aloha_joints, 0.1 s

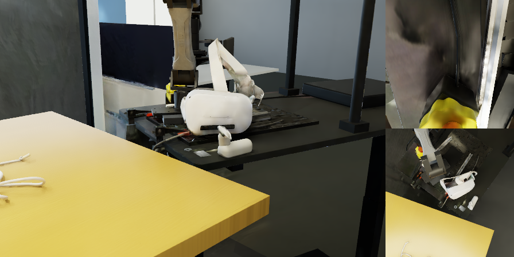R joints 164 68 48 -71 1 60, -148 4 116, 2 1 -100, 97 25 2, 37. Camera 1223 -171 347, -95 15 -29, 16 99 0
[2.871, 1.184, 0.833, -1.242, 0.017, 1.052, 0.50]

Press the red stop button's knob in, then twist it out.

[2.890, 1.197, 0.846, -1.218, 0.008, 0.827, 0.36]
